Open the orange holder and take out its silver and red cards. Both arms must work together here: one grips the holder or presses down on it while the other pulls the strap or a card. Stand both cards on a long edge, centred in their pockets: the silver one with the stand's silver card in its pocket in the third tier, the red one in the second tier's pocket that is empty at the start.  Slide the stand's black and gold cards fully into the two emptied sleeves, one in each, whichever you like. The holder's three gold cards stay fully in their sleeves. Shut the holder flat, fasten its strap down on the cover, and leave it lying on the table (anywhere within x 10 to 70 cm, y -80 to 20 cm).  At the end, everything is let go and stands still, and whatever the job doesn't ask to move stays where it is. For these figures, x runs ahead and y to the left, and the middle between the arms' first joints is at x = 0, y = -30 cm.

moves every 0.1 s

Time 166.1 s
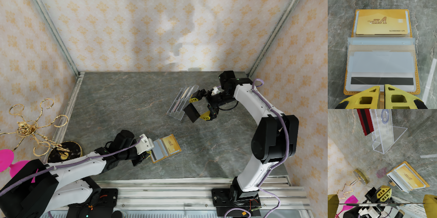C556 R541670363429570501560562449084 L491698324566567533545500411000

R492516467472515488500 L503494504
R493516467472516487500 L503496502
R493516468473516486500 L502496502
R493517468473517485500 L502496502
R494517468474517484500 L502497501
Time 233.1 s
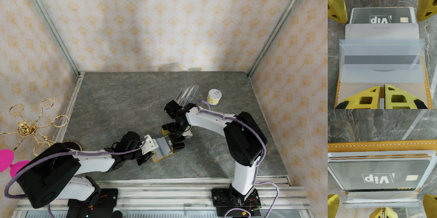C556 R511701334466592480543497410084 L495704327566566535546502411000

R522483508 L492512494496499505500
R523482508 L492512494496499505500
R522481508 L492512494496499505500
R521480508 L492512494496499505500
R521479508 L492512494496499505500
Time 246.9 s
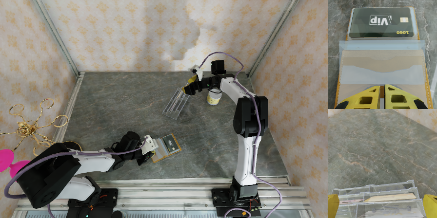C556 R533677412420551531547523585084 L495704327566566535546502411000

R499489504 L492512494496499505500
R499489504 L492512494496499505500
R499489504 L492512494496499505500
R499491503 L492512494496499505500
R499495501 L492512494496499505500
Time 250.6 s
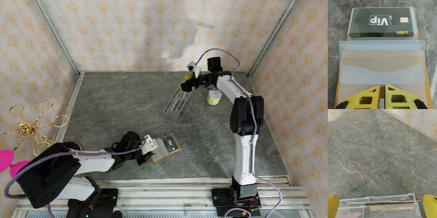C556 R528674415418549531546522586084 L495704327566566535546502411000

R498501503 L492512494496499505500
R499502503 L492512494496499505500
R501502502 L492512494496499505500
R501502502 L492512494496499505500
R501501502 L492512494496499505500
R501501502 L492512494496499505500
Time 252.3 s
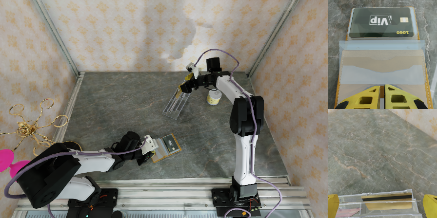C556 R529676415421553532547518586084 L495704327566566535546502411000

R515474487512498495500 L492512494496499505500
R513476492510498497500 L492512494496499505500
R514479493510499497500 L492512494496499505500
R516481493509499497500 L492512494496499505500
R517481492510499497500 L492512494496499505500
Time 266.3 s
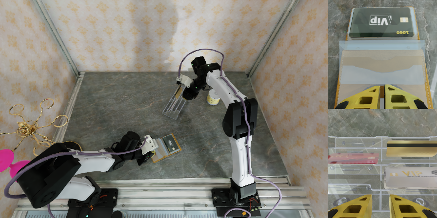C556 R534683397466592518544499590015 L495704327566566535546502411000

R501503498 L491512494496499505500
R500502499 L492512494496499505500
R500501499 L492512494496499505500
R500502498 L492512494497499505500
R500502498 L492512494496499505500
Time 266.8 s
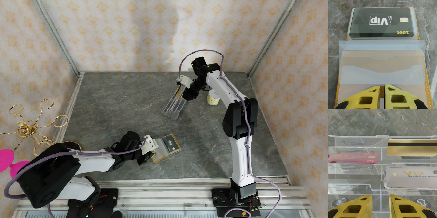C556 R534684397466592518544499590015 L495704327566566535546502411000

R500501498 L491512494496499505500
R500501498 L491512494496499505500
R500501498 L492512494496499505500
R500502498 L492512493496499505500
R500501498 L492512494496499505500
R500501498499500500485 L492512494496499505500
R500501498499501500485 L492512494496499505500
R500502497 L492512494496499505500
R500502497 L492512494496499505500
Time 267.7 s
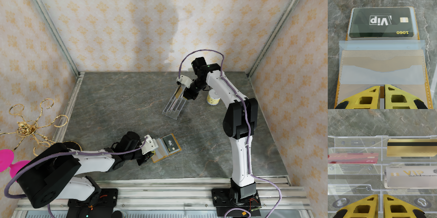C556 R534684398465592518544499590002 L495704327566566535546502411000

R501502497 L492512494496499505500
R500502497 L492512494496499505500
R500502497 L492512494496499505500
R500502497 L492512494496499505500
R500502497 L492512494497499505500
R500502497 L492512494496499505500
R500502497 L492512494496499505500
R500502497 L491512494496499505500
R500502497 L492512494496499505500
R500502497 L492512494496499505500
R503501497 L492512494497499505500
R505501497 L492512494496499505500
R508501496 L492512494496499505500
R510501496 L491512495496499505500
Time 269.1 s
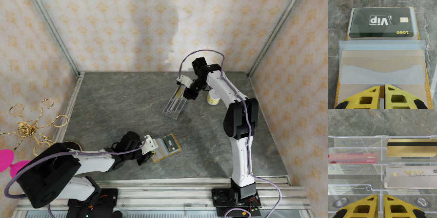C556 R534684397465592518544499590002 L495704327566566535546502411000

R512501496 L492512494497499505500
R514500495 L492512494496499505500
R516500495497501498499 L492512494496499505500
R517500495497501498499 L492512494496499505500
R518500495498501497499 L492512494497499505500
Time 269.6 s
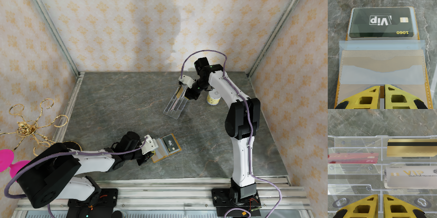C556 R536684398463591519544499590002 L495704327566566535546502411000

R518499494498501497499 L492512494496499505500
R515499493497501497499 L491512494496499505500
R513499494497502497499 L492512494496499505500
R512499493497502497499 L492512494496499505500
R511499493497502497499 L492512494497499505500
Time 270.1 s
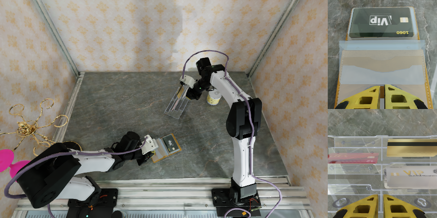C556 R537684398462591519543499590002 L495704327566566535546502411000

R511499493497502497499 L492512494496499505500
R511499493497502497499 L492512494496499505500
R510499493497502497499 L492512494496499505500
R509499493497502497499 L492512494496499505500
R507499493497502497499 L492512494496499505500
R506499494497501497499 L491512494496499505500
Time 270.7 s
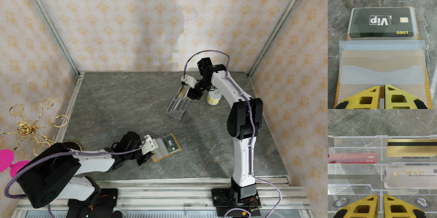C556 R539684398464591518544499590002 L495704327566566535546502411000

R504499495498501498499 L492512494496499505500
R502499496 L492512494496499505500
R500499497 L492512494496499505500
R499499498 L492512494496499505500
R499499498 L492512494496499505500
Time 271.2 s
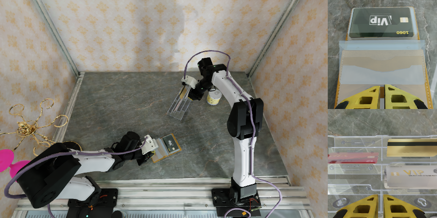C556 R540684397466592518544499590002 L495704327566566535546502411000

R498499499 L492512494496499505500
R498499499 L492512494496499505500
R498499499 L492512494496499505500
R498499499 L492512494496499505500
R498499499499500501514 L492512494496499505500
R498499499499500501511 L492512494496499505500
R498499500500500501507 L492512494496499505500
R497499504 L492512494496499505500
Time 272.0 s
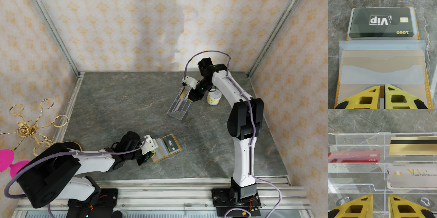C556 R541684396467593516544501590012 L495704327566566535546502411000

R497499504 L492512494496499505500
R497499504 L492512494496499505500
R497499504 L492512494497499505500
R497499504 L492512494496499505500
R497499504 L491512494496499505500
R498499504 L491512494496499505500
R497499504 L492512494496499505500
R498499503 L492512494496499505500
R498499502 L492512494496499505500
R498499502 L492512494496499505500
R498499502 L492512494496499505500
R498499502 L492512494496499505500
R499500502 L492512494496499505500
L492512494496499505500
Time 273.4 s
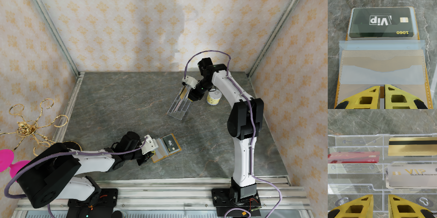C556 R541684396466593517545500589012 L495704327566566535546502411000

L492512494496499505500
L492512494497499505500
L492512494497499505500
R500496499 L492512494496499505500
R500491499 L491513494496498505500
R500483499 L491512494496499505500
R499474500 L491512495497499505500
R499474502502499503500 L492512494497499505500
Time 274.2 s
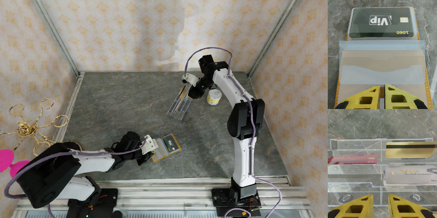C556 R540678397465592519545498589012 L495704327566566535546502411000

R500481502502499506500 L492512494496499505500
R497492507501499508540 L492512494496499505500
R494493516503500510540 L491512494496499505500
R490496523504499510540 L492512494496499505500
R486499531506499511540 L492512494496499505500
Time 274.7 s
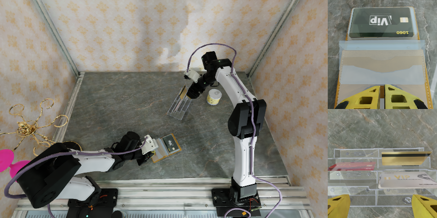C556 R539675401457588521545500589070 L495704327566566535546502411000

R484505534506499511532 L492512494496499505500
R485509533505500511512 L492512494496499505500
R489505525505500509500 L492512494496499505500
R490504523505500508500 L492512494496499505500
R490504522504500507500 L492512494496499505500
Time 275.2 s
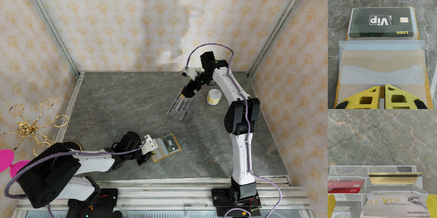C556 R535678408450583524545501590092 L495704327566566535546502411000

R491507522504500506500 L492512494496499505500
R493508518503500504500 L492512494496499505500
R495508514502500503500 L492512494497499505500
R495505513502500503500 L492512494496499505500
R495506513503500503500 L492512494496499505500
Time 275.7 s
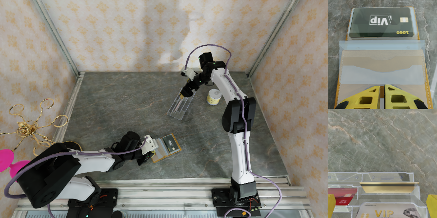C556 R533682412448581525545501590092 L495704327566566535546502411000

R495508512502500503500 L491512494496499505500
R495509511502500502500 L492512494496499505500
R495513510 L492512494496499505500
R495511509 L492512494496499505500
R496508508 L492512494496499505500
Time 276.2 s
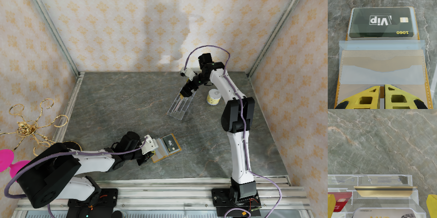C556 R533684413447581526545501589092 L495704327566566535546502411000

R496505507 L492512494496499505500
R496504507 L492512494497499505500
R496504507 L492512494496499505500
R496504507 L491512494496499505500
R496503506 L491512494496499505500
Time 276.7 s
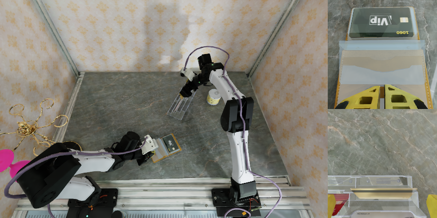C556 R533685414447581526545501589092 L495704327566566535546502411000

R497500504 L492512494496499505500
R498497502 L492512493496499505500
R498496501 L492512494496499505500
R499497501 L492512494496499505500
L492512494496499505500
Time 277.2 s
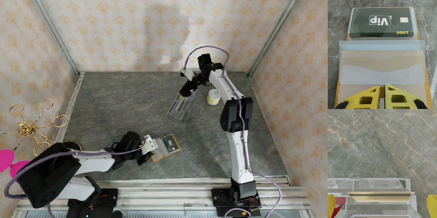C556 R532685415446580527545500589092 L495704327566566535546502411000

L492512494496499505500
R500502498 L492512494496499505500
R500503498 L492512494497499505500
R501503498 L492512494496499505500
R501503498 L492512494496499505500
R501503498 L491512494497499505500
R500503498 L492512494496499505500
R500503498 L491512494496499505500
R501503498 L492512494497499505500
R501503498 L492512494496499505500
R501503498 L492512494496499505500
R500502498 L491512494496499505500
L492512494496499505500
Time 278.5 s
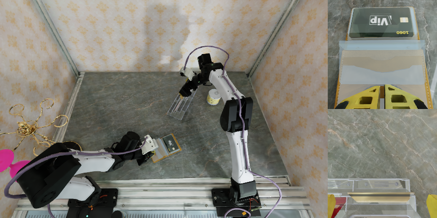C556 R532685415446580527545500589092 L495704327566566535546502411000

L492512494496499505500
L492512494496499505500
L492512494496499505500
L492512494496499505500
L492512494496499505500
R498503501 L492512494496499505500
R496506502 L492512494497499505500
R496509503 L492512494496499505500
R497509504 L492512494496499505500
R496511504 L491512494496499505500
R496512504 L492512494496499505500
R496513504 L492512494497499505500
R495513504 L492512494496499505500
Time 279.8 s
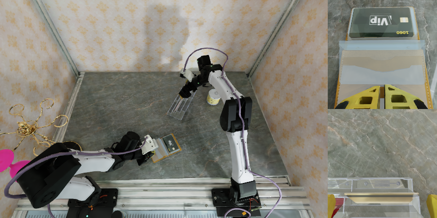C556 R532688415446580526545502589092 L495704327566566535546502411000

R495509504 L491512494496499505500
R495506505 L491512494497499505500
R496505504 L492512494496499505500
R497504503 L492512494496499505500
R497504503 L492512494496499505500
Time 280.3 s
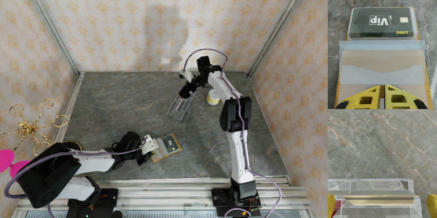C556 R532689415446580526545501589092 L495704327566566535546502411000

R497504503 L492512494496499505500
R497504503 L492512494497499505500
R498503502 L492512494496499505500
R499502501 L492512494496499505500
L491512494496499505500
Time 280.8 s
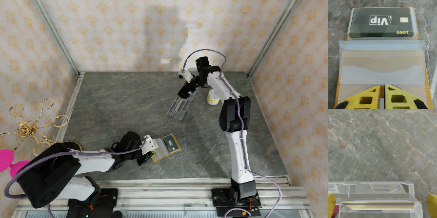C556 R530690416446580527545501589092 L495704327566566535546502411000

L492512494496499505500
L492512494496499505500
L492512494496499505500
L492512494496499505500
L492512494496499505500
L492512494497499505500
L492512494496499505500
L492512494496499505500
L491512494496499505500
L492512494496499505500
R502502501 L492512494496499505500
R502503500 L492512494496499505500
R502502500500501500487 L492512494496499505500
R501502500500501500487 L492512494496499505500
R501501500499500500493 L492512494497499505500
R501500499499500500495 L492512494496499505500
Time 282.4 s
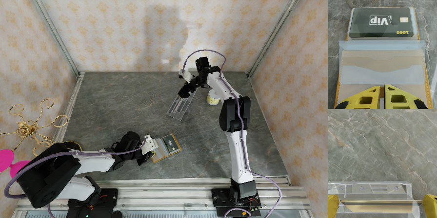C556 R531690416446580527545500589085 L495704327566566535546502411000

R501500499499500500495 L492512494496499505500
R501500499499500500495 L491512494496499505500
R501500499499500500505 L492512494497499505500
L492512494496499505500
L492512494496499505500
L491512494496499505500
L492512494496499505500
L492512494496499505500
L492512494496499505500
L492512494496499505500
R499491500502500504500 L492512494496499505500
R499483500504500508500 L492512494496499505500
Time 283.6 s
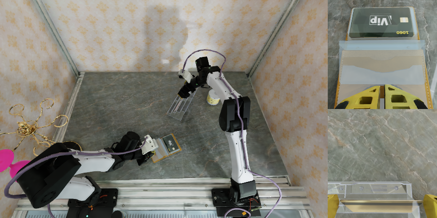C556 R531690417446579527545500589084 L495704327566566535546502411000

R498474499506499512500 L492512494496499505500
R497464498508499515500 L492512494496499505500
R497452498510499519500 L492512494496499505500
R498441499513499522500 L492512494496499505500
R498442501513499518500 L492512494496499505500
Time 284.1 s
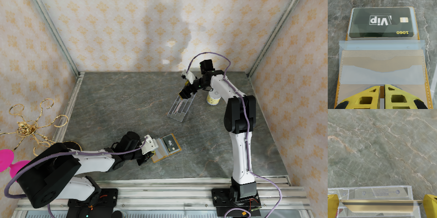C556 R531689414436571529547507588084 L495704327566566535546502411000

R496445504514498514500 L492512494496499505500
R494449506513498510500 L492512494496499505500
R494455504512498508500 L492512494496499505500
R496458503511498506500 L492512494496499505500
R497459502511498506500 L492512494496499505500
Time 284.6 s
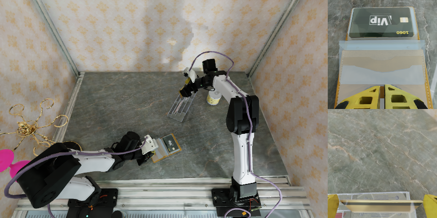C556 R530684415431565531546507588084 L495704327566566535546502411000

R498462502510498505500 L492512494496499505500
R499469502508499503500 L492512494496499505500
R500482503505500502500 L492512494496499505500
R501496502 L492512494496499505500
R501505500 L492512494496499505500
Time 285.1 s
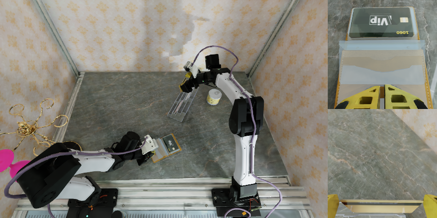C556 R530674416428559536545500589084 L495704327566566535546502411000

R502507499 L492512494496499505500
R501507499 L492512494496499505500
R501505500 L492512494496499505500
R501504500 L492512494496499505500
R501504500 L492512494496499505500
R501504500 L492512494497499505500
R500503500 L492512494496499505500
R500503500 L491512495496498505500
R501503500 L491512494496498505500
R500503500 L492512494496499505500
R500503500 L491512494497499505500
R500503500 L491512494497499505500
R501503500 L491512494496499505500
R501503500 L491512494496499505500
R499494496 L492512494496499505500
R498486492 L492512494496499505500
R498478486 L492512494496499505500
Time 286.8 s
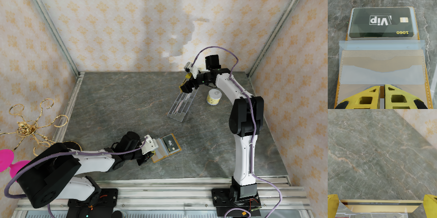C556 R530675415428560535545503589084 L495704327566566535546502411000

R497470481 L492512494496499505500
R497464479496503500500 L492512494496499505500
R498462480491506501500 L492512494496499505500
R498467480485510502500 L492512494496499505500
R498470481481512503500 L492512494496499505500
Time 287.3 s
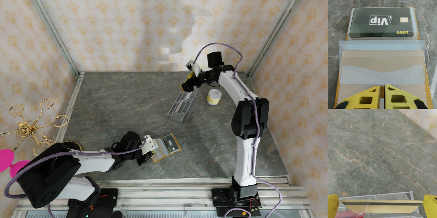C556 R531669411429562533550511586084 L495704327566566535546502411000

R497471478479513503500 L492512494496499505500
R497470477478514503500 L492512494496499505500
R498473475478514503500 L492512494496499505500
R499477473477515502500 L492512494496499505500
R499480471477516501500 L492512494496499505500
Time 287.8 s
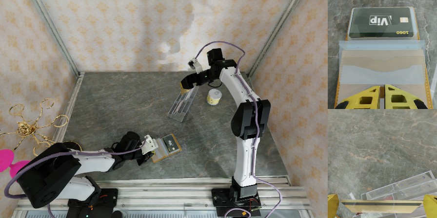C556 R532665403433570524564539566084 L495704327566566535546502411000

R499479471478516501500 L492512494496499505500
R499479470479516500500 L492512494496499505500
R499480470480516500500 L492512494496499505500
R500483470480517499500 L492512494496499505500
R500487469480517499500 L492512494496499505500
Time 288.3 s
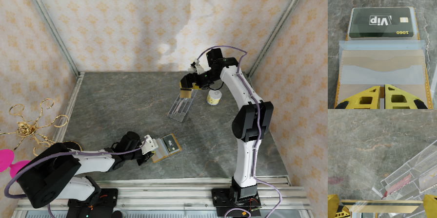C556 R533663394437575517575554538084 L495704327566566535546502411000

R500493466479518498500 L492512494496499505500
R500499464478518497500 L492512494496499505500
R500502464478519496500 L492512494496499505500
R501503464479519496500 L492512494496499505500
R501503464479519495500 L492512494496499505500
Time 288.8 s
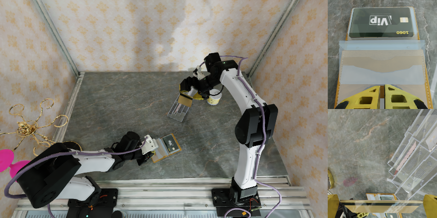C556 R533666383442581509581558504084 L495704327566566535546502411000

R501503464480520495500 L492512494496499505500
R501505465481520494500 L492512494496499505500
R501507464481520493500 L492512494496499505500
R500508465482521493500 L492512494496499505500
R500509465482521492500 L492512494496499505500
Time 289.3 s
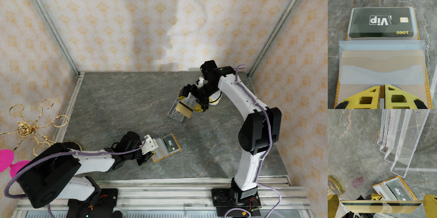C556 R533670370449586501582549470084 L495704327566566535546502411000

R500510465482522491500 L492512494496499505500
R499510468484522491500 L492512494496499505500
R499511468484522490500 L492512494496499505500
R499512469485523490500 L492512494496499505500
R498512471487523489500 L492512494496499505500
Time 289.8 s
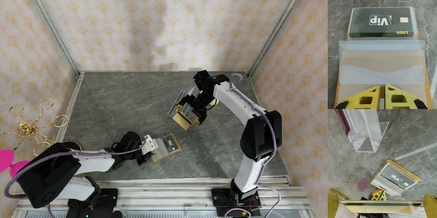C556 R531677357457590492574530440084 L495704327566566535546502411000

R498514471487524489500 L492512494496499505500
R496514474489524488500 L492512494496499505500
R496514476489524488500 L492512494497499505500
R495515477490525487500 L492512494496499505500
R495515478490525487500 L491512494496499505500
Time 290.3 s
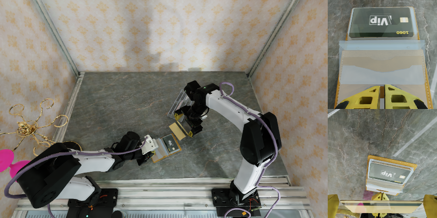C556 R527684346467593485557508418084 L495704327566566535546502411000

R494516480493521488500 L491512494496499505500
R493517483496517490500 L492512494496499505500
R492518488499511493500 L492512493496499505500
R493517492500507495500 L492512494496499505500
R493514496502504496500 L492512494496499505500
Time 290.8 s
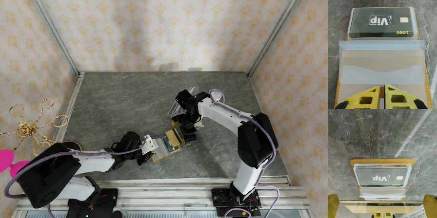C556 R523690340471594484544498410084 L495704327566566535546502411000

R497510498502502497500 L492512494496499505500
R498511497501501496500 L492512494496499505500
R499511496500500496500 L492512494496499505500
R499513495500500496500 L492512494496499505500
R499515493499499496500 L492512494496499505500
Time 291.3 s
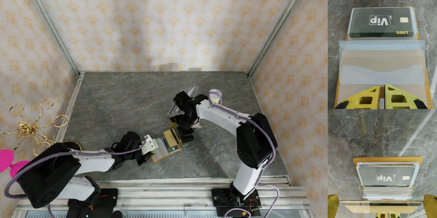C556 R521692341470594487542501409084 L495704327566566535546502411000

R499516493499499495500 L492512494496499505500
R499516494499499495500 L492512494496499505500
R500516494499499495500 L492512494496499505500
R503514494499499495500 L492512494496499505500
R504512495499500495500 L492512494496499505500
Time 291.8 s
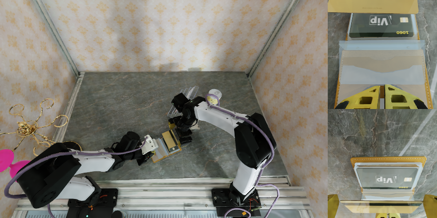C556 R519694340469594487542501409084 L495704327566566535546502411000

R505511495499499495500 L492512494496499505500
R505510495499499495500 L492512494496499505500
R505510494498499495500 L492512494496499505500
R504509495498499495500 L492512494496499505500
R503506496499499496500 L492512494497499505500
